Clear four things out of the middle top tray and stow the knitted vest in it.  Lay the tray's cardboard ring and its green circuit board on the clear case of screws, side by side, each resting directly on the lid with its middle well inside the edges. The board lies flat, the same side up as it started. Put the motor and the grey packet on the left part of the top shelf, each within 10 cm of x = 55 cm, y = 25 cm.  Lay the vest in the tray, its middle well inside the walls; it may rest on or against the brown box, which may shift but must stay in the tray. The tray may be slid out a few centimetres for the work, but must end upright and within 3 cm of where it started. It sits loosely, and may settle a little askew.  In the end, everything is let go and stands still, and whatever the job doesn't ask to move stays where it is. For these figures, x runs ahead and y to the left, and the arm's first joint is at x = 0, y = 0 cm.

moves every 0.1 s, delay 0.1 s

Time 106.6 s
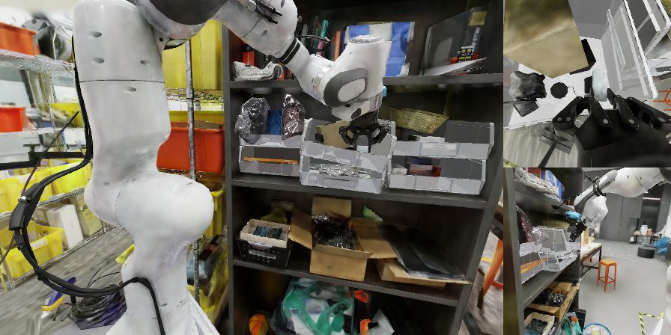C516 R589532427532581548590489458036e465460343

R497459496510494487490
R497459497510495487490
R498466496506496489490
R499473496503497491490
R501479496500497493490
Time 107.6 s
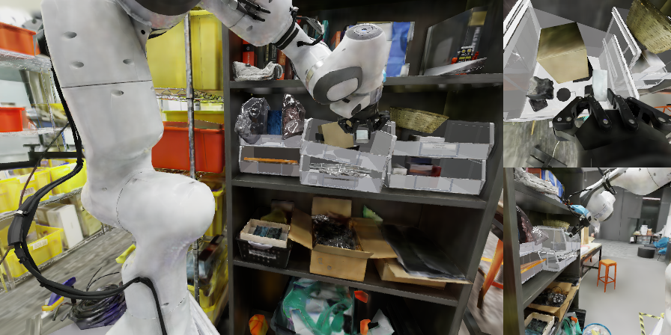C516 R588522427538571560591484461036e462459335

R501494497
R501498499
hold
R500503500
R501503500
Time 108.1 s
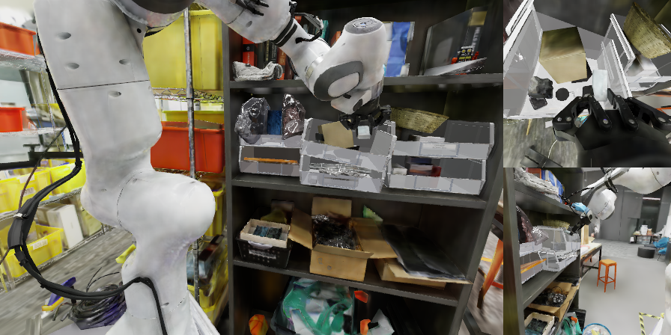C516 R588520426539570560591481462036e461459333

R501502500
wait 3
R497491494501499502490
R493482488502498504490
R487472482504496506490
R481464478505494508490
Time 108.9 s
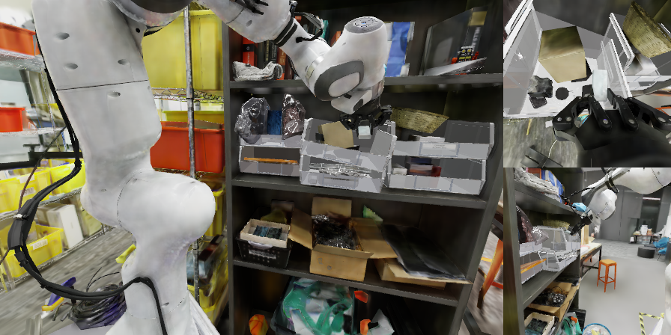C516 R588518424538570560591483462036e460459330

R473457477505494508490
R467453478505494507490
R459449480505495506490
R453447482504495506490
R450444485504495506490
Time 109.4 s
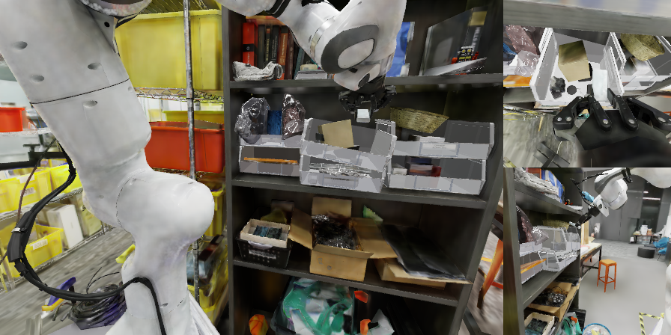C516 R578502416530568567594491466036e454460319

R450443488503495506490
R452438493501496505490
R455435498498497505490
R458432503496498505490e483499506
R461431506495498504490e489496514
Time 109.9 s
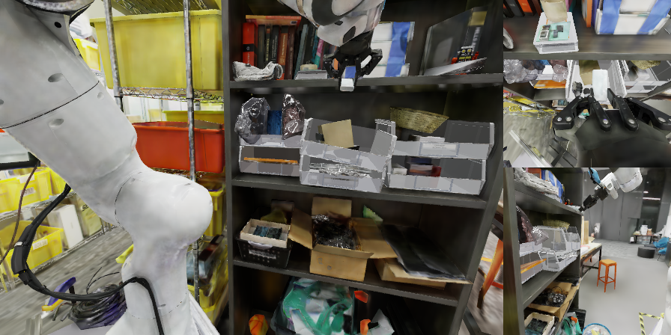C516 R561479414524567570596497471036e445462310

R464431509495499504490
R466433510494499504490
R465439519494499505490
R465445529494499505490
R469461538494499506490
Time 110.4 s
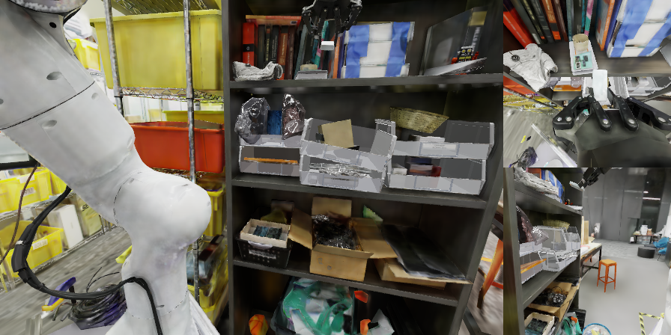C516 R546453418520569569596500473036e443462313

R473475544495499506490
R476485547495498506490
R485492535496498504490
R485494535496498504490
R483494536497499505490e507495531
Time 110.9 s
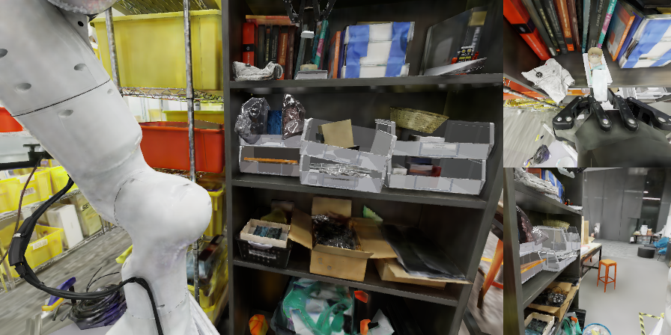C516 R537447432516572567596503473036e446460321

R478494541497498505490e507495534
R478497547497498506490
R482501551497498507490
R487503545497499507490
R492505544497499507490
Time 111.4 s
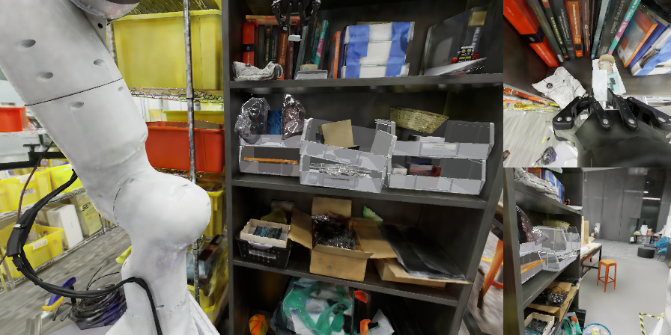C516 R530446446513574566596506474036e448459328

R494506541497498507490
R494506537497498506490
R494505533498498506490
R494502524498498505490
R494501521499498505490
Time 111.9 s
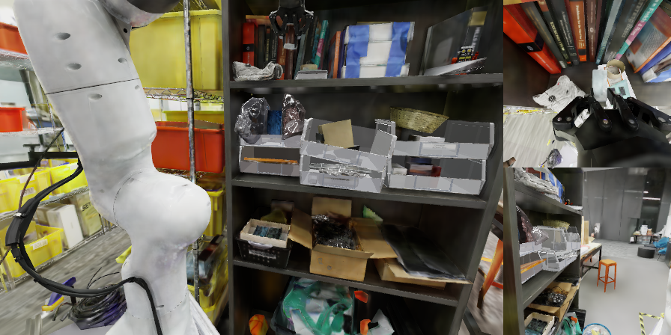C516 R529449458511576564596509473036e452458336

R493501518499498505490
R493502518499498505490
R493503517499497505490
R493503517499497504490
R493503517498497504490
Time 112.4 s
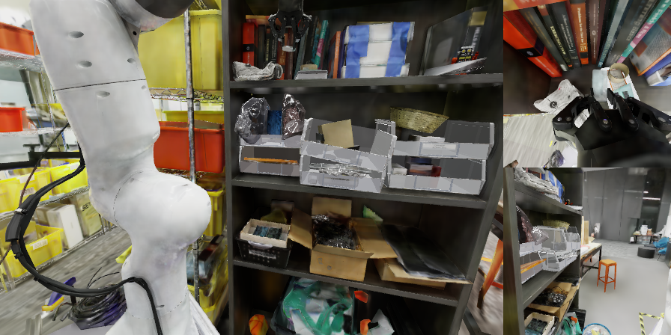C516 R529449462509576564596511473036e454458340

R493503517498498504490e506502520
R493502515499498504490
R495502511499498504490
R497501507499498504490
R498501505499498504490
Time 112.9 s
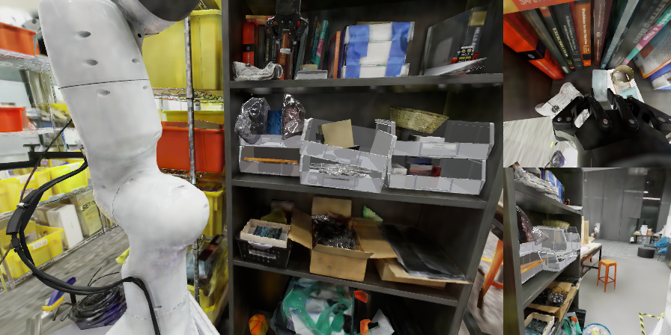C516 R527450465509577564596511473036e455459343

R498500504499498504490
R497501504499498504490
R498501504499498503490
R500501504
R500500503
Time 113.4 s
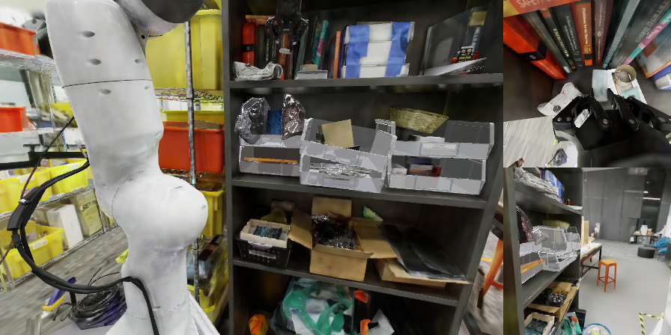C516 R527450466505577563596514474036e456459344

hold
hold
hold
R499500498
R499501498
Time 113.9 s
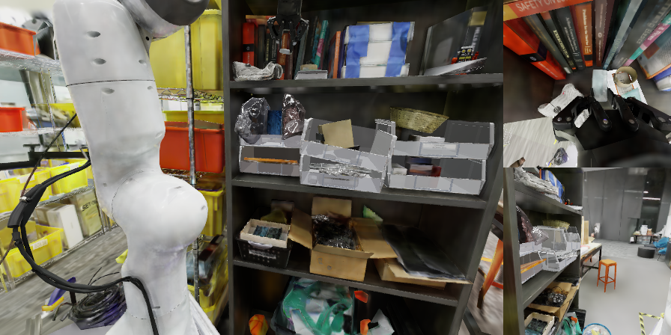C516 R527450467505578563596514475036e457459346

R499501498
R499501498
R499501498
R499501498
R499513505499500501490
R500524512
R500536520498500503490
R502539525498501503490
R503532524
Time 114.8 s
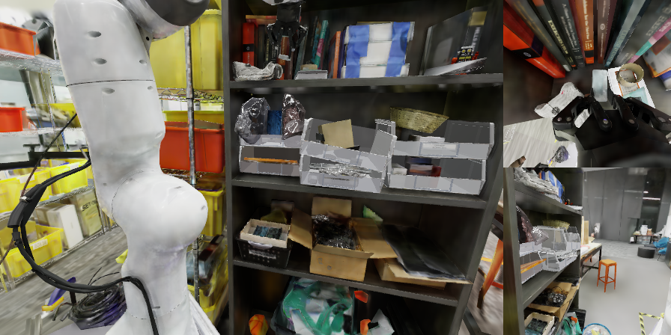C516 R526457469502580560595516475036e457459346

R504527523499502502490
R504521520499502502490
R504516518
R504513517500502501490
R504511516499502501490
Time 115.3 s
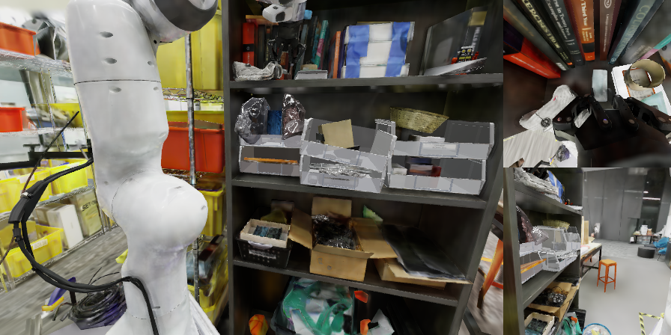C516 R527467474499582557595518475036e459460349

R504509515
R504508515499502501490
R504507514
R504506514
R503506513
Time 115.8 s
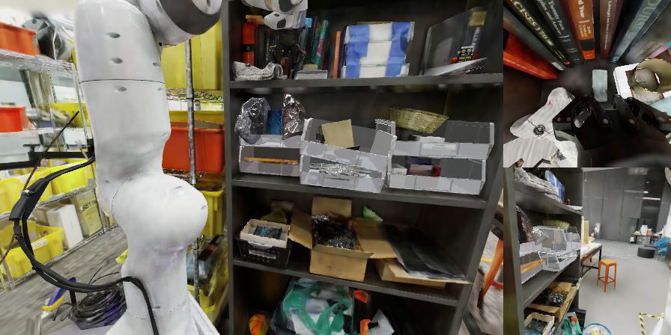C516 R527471477497583556595519476036e460460351

R503504512
R503502511
R503500510
R503499510501503499514
R503499510501503499508
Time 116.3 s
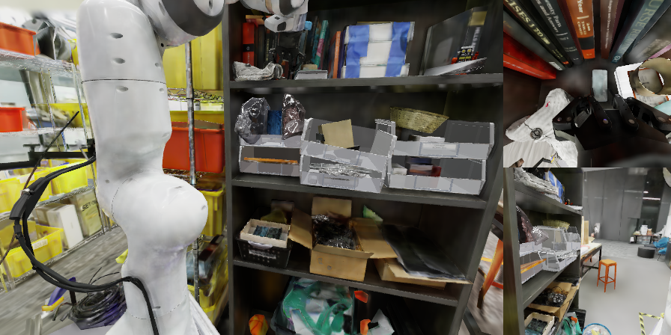C516 R528472478497583555595520475036e461460352

R502500508501502500508
R503500505
R503500502
R503499500
R502499499
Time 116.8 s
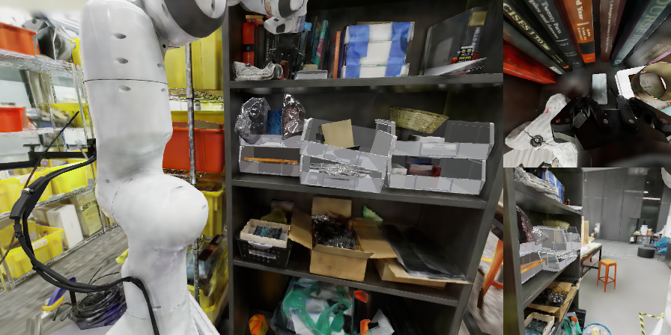C516 R528472480498583556594520474044e461461353

hold
hold
hold
hold
hold
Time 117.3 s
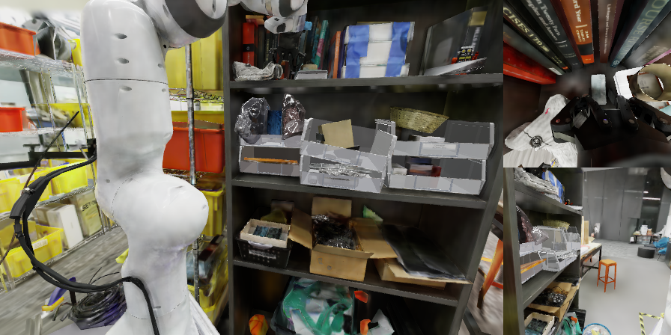C516 R528472480498583556594520474044e461460352

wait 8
R499493495500500499500
R498485492502500498500
R498472486505501497500
R497462480507501496500
R499456470510502496500
R500454463511502496500
R506467457511501497500
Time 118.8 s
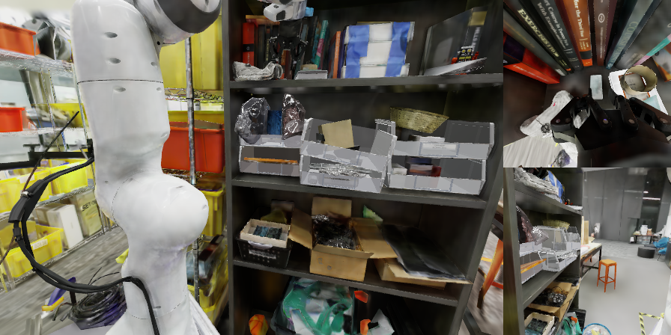C516 R529459473504579562595517472044e459460348

R510482454509499498500
R514494453508498498500
R510501464506498499500
R510503465506498499500
R510503464506498499500
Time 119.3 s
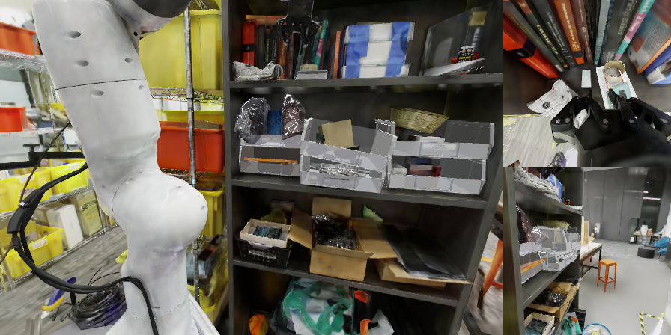C516 R535453458505574567595517473044e454458339

R512502459507498498500
R509502464506498499500e479500481
R509508463506498499523e478501480
R509515463506498500523
R509521461506497500521
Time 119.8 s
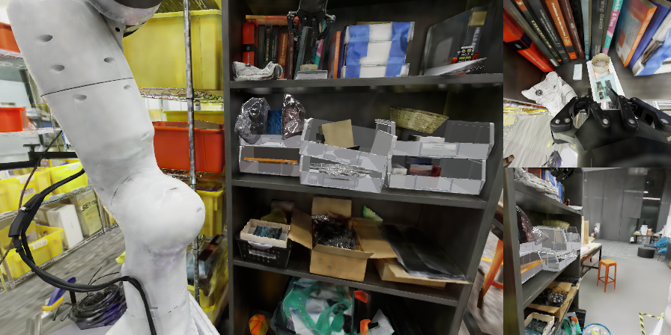C516 R542454445506571570595518475056e450458334

R506519468505497500512
R504525472505497500500
R503532476504497501500
R504539476504497502500
R503533481504497501500
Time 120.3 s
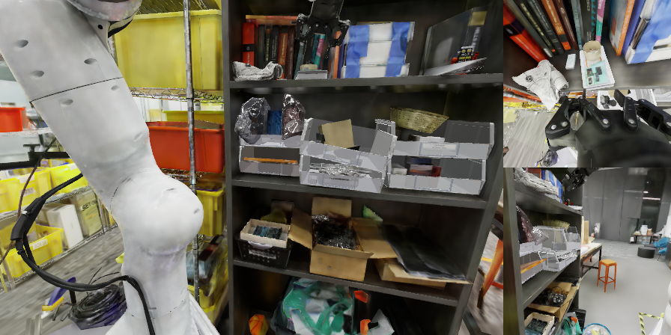C516 R546462435503569572595520477068e447458329

R504534481505498501500
R504535482505498501500
R506539480505498501500
R505533484505499500500
R506534484505499500500
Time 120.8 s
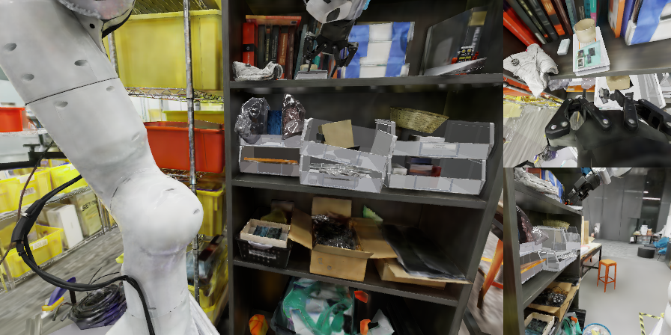C516 R549477427497569573595525481068e447459327

R506536485506499500500
R507540484506499500500
R506533486505499500500
R506535492504499501500
R506537498504498501500
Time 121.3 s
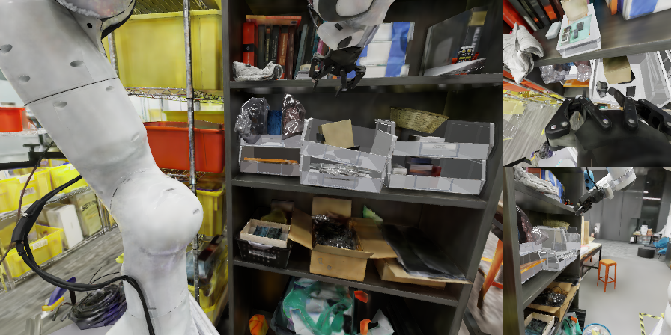C516 R552491422492567574595528484068e447459326

R507540502504498501500
R509544510503498502500
R509545517502497503500
R509540520501497503500
R509539523501497502500
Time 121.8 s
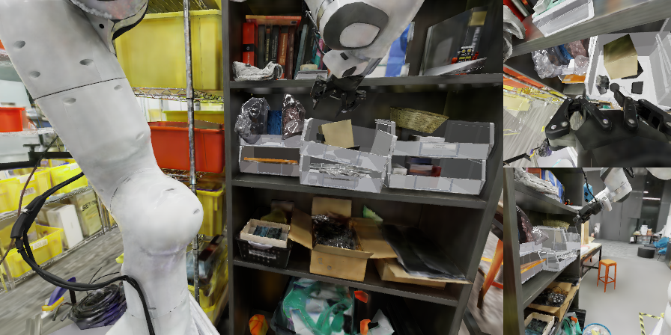C516 R553506424485566573594534489068e452458329

R509535522501498502500
R509530520501498501500
R509524517501499501500
R509518514
R510513512502500500500
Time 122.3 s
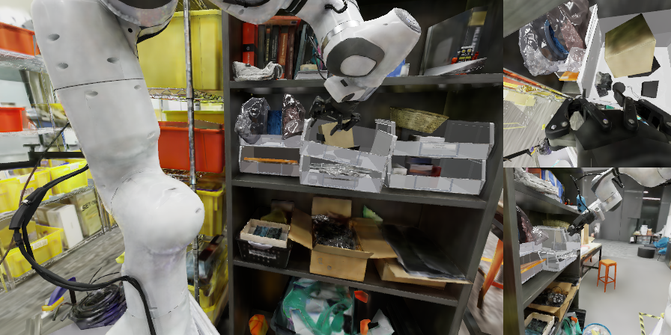C516 R554519430478567571592538492068e458458336

R509510511
R509508509
R508507509503500499500
R508507508
R508507508
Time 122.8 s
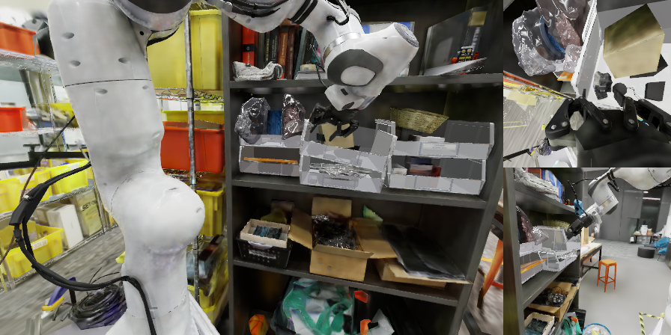C516 R554523433476567571592540493068e461459339

R507506507502500499500
R507504506
R507501505
R506499504502501498500
R506498503503501498500
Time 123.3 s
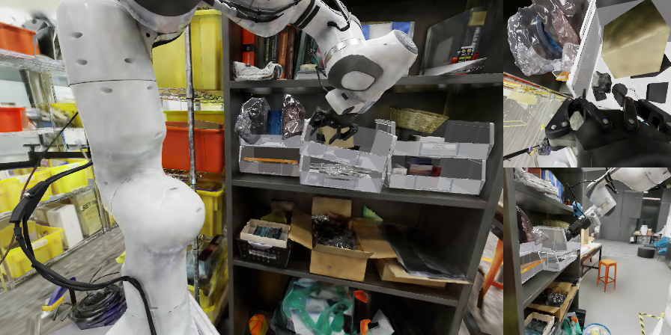C516 R555525434475567570591540494068e462459340

R505498503503501498500
R505498502503501498500
R505499502
R504500501
R502501501
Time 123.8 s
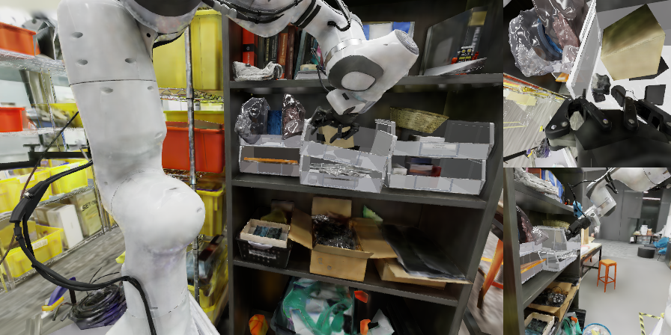C516 R556524435477566572592539494068e463459340

hold
hold
hold
hold
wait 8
R497508507499498502500
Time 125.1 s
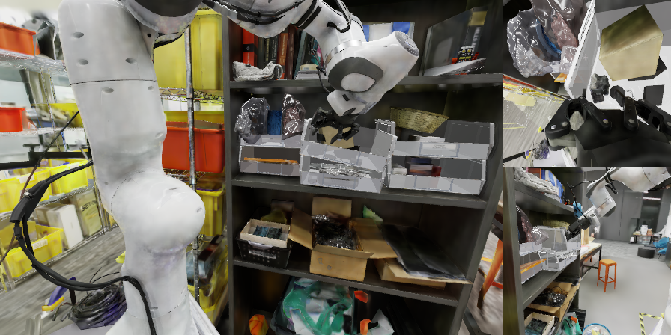C516 R556525435477566572592539494068e463459341

R496516513498497504500
R496516513498497504500
R498518516498496505500
R500516516498496504500
R502511514498496503500
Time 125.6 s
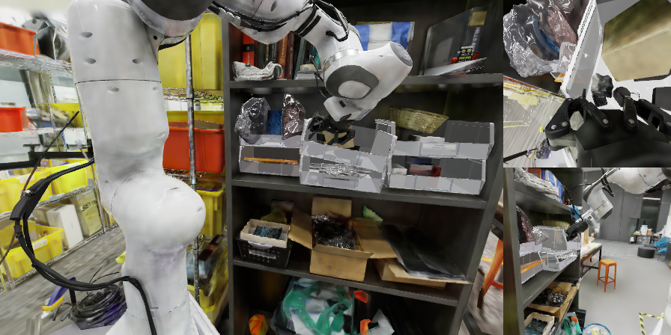C516 R554530439473566570591542495068e465460343

R502508514498496503500
R502505513498496502500
R502504512498496502500
R502503511498497502500
R502504510498497502500
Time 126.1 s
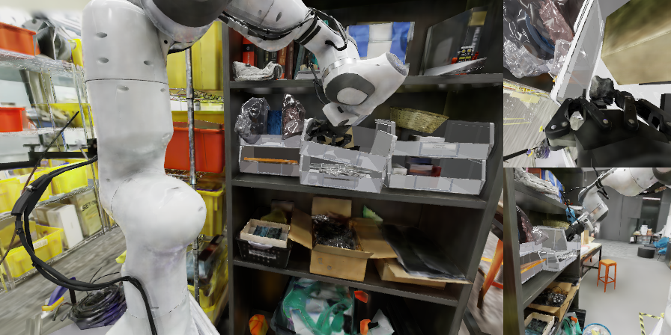C516 R554534443471567569591542496068e468461347

R501504510498497502500
R500504510498498502500
R500503509498498502500
R500502508499498502500
R500500506499498502500
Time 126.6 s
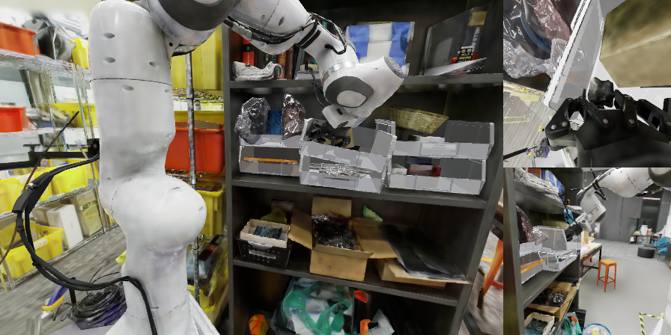C516 R554535445471568568591542497068e469461349

R500499505
R500499505
R500499504
R500499504
R500499502
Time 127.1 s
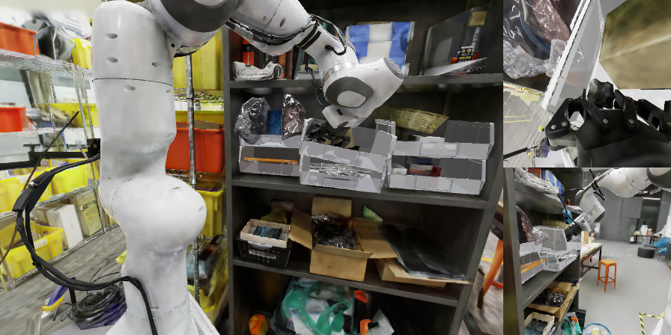C516 R555536446470568567590543498068e470462350

hold
hold
hold
R500499498
R500499498
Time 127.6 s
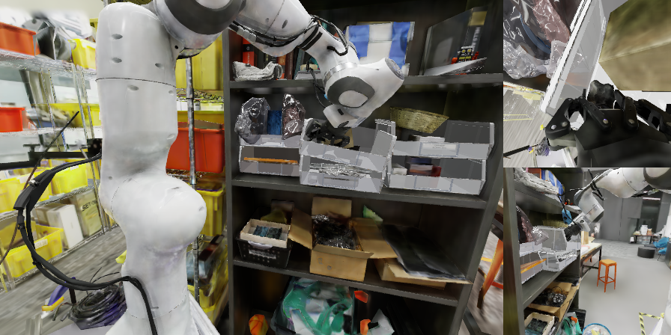C516 R555535447468568566590544499068e471462351

R500499498
R500499498
R500500498
hold
R500500498500500500460
R500500498500500500460
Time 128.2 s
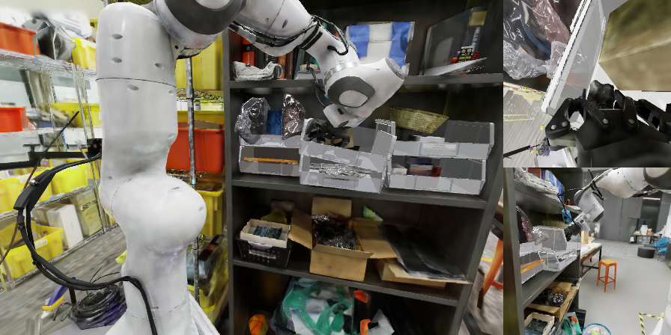C516 R555535447468567567590544498065e471462351

R500500498500500500460
R500500499500500500460
R499501499500500500460
R499501499500500500460
hold
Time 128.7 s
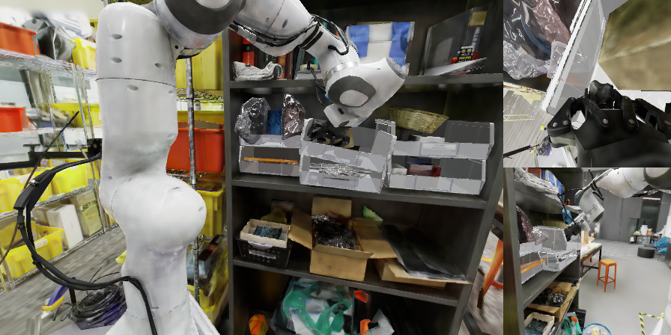C516 R555535446468567567590545498059e470462350

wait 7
R499496498504503500490
R499492496508506499490
R499485495511509499490
R499479494512511498490
R499471494511512497490
R500465494510513497490
R501461494509513497490
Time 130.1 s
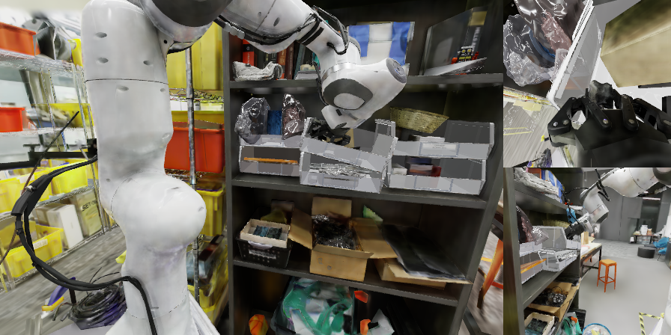C516 R555530444476560576589546493057e466460345

R502459494508513497490
R505456490507510497460
R506453485506506497460
R506449480505503496460
R507448476504502496490
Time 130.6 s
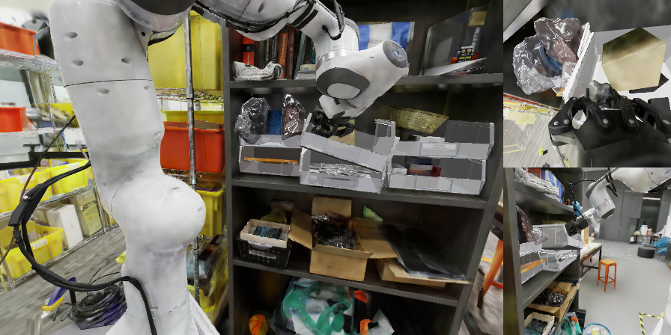C516 R558518440486555582589543487054e459459337

R499444469503501496490
R493441465503500496490
R486437462502501495490
R482435460502501495490
R477432467501500496490
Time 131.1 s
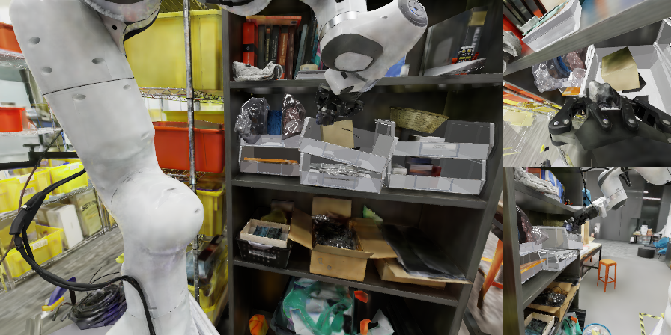C516 R556500428489553584592538488054e451459329

R474430475500499496490
R472429489497498497490
R473429501495498497490
R474430511494497498490
R475431516493497498490
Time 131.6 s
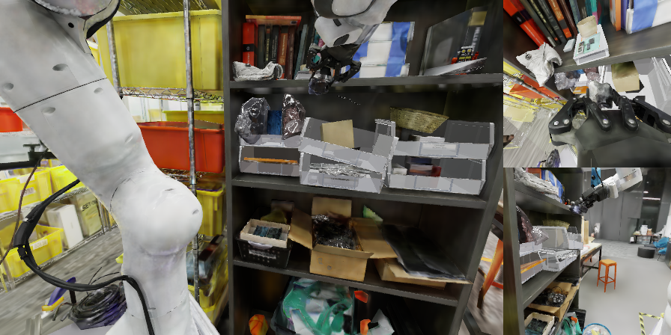C516 R544477422488555582593535490054e443460322

R477432517493497498490
R478432518492497498490
R479435525492497498490
R480440534492497497490
R485455544495497498490
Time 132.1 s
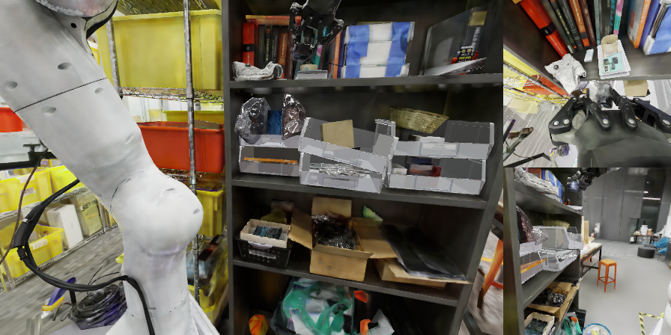C516 R531454427485562577594532493054e444459324

R489468550497498498490
R495480546
R496487547
R497488549
R498488546
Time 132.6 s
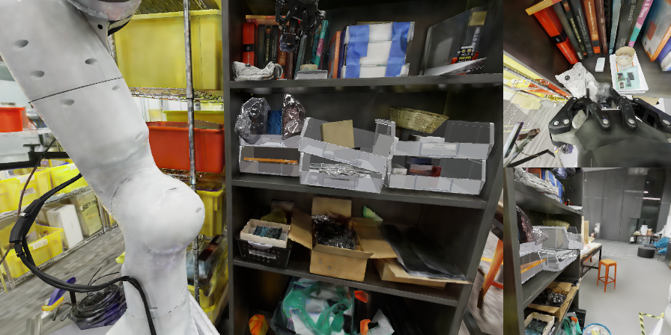C516 R525449442482565574594532495054e448458330

R497487549502501497490
R496487551502501497490
R497487548502502497490
R496487551502502498490
R496487553503502498490
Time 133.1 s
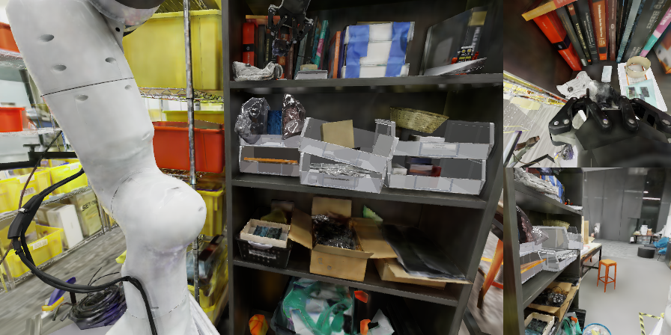C516 R520449456481565574595532496054e451458336

R497487549503502498490
R497488549503502498490
R498488546502501498490
R498487543503501498490
R500486539503502498490
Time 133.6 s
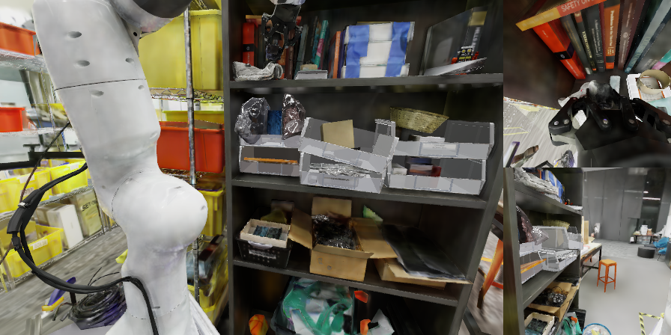C516 R516449470480565574595531498054e455458342

R501486535503502498490
R502486530503502498490
R502486527503502498490
R503487524503502498490
R503487523503502498490
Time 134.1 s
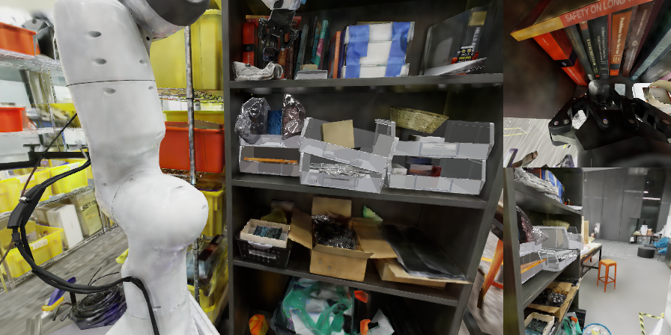C516 R514449478480565574595531498054e457459346

R503488522503502498490
R502488522503503498490
R502488521503503499490
R503488518503502499490
R504488515503502499490
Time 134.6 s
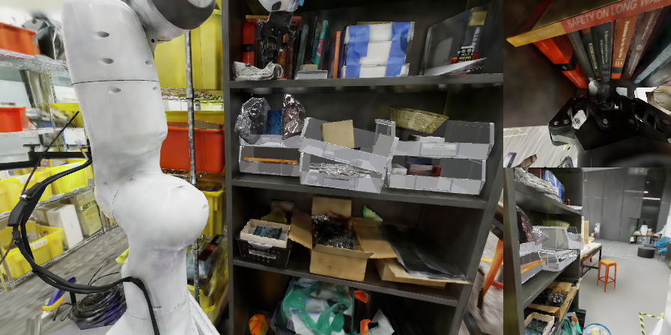C516 R513449481481565574595530498054e458459348

R505488513503502499490
R505488512503502499490
R504488511503502499490
R504488511503502499490
R504490510502502499490
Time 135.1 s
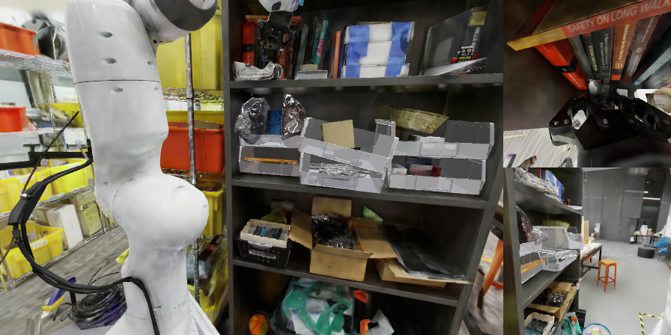C516 R514447482481564575595530498054e459460349

R502494508
R502497505
R501499502
hold
hold
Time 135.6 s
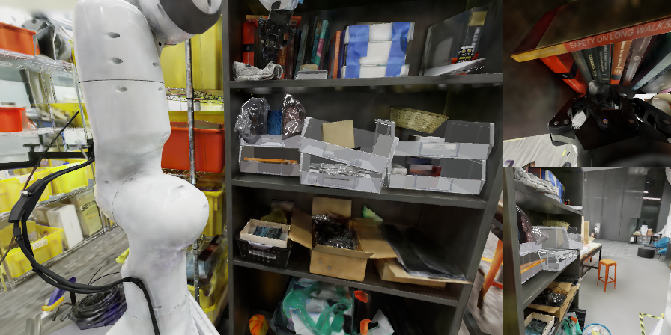C516 R514446485483563576595530497053e460460351

hold
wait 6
R500506504501501505490
R500511509502501510490
R501517516504502516490
R502522521505502520490
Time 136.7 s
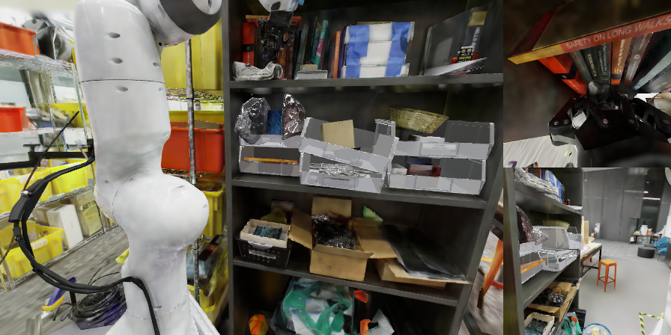C516 R514447486480561576593536496053e460460351

R503526519504502517490
R502527515503502513490
R498527509502501508490
R494524505502500505490
R492517502502499503490
